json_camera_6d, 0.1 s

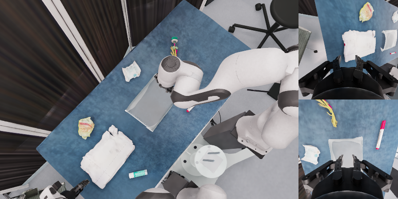R 80 -61 1142, 0 22 98, 74 65 -14, 31. L -310 406 1025, 28 -10 96, 64 -72 -26, 50. Camera 1210, 0 -25 -97
{"right": {"position": [0.080, -0.061, 1.142], "rotation": [0.668, -0.725, 0.167, 0.744, 0.652, -0.145], "gripper": 0.031}, "left": {"position": [-0.310, 0.406, 1.025], "rotation": [-0.712, -0.688, 0.140, 0.644, -0.720, -0.260], "gripper": 0.050}}

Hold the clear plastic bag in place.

{"right": {"position": [0.086, -0.061, 1.124], "rotation": [0.656, -0.732, 0.183, 0.755, 0.635, -0.166], "gripper": 0.072}, "left": {"position": [-0.316, 0.413, 1.016], "rotation": [-0.719, -0.672, 0.176, 0.629, -0.737, -0.247], "gripper": 0.085}}
